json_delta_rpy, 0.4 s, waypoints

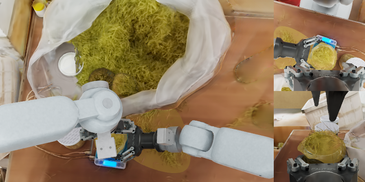R 313 86 84, -3 90 -43, 100 3 1, 85. L 313 70 202, 0 0 -100, -27 96 0, 101. Camera 133 -27 1250, 29 3 -96, 10 -100 0

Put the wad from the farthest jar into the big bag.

{"right": {"position": {"x": 0.8, "y": -1.3, "z": -3.1}, "rotation": {"roll": -0.4, "pitch": 0.2, "yaw": -0.2}, "grip": 0.73}, "left": {"position": {"x": -4.3, "y": -0.9, "z": -69.8}, "rotation": {"roll": -0.1, "pitch": 0.2, "yaw": 3.0}}}
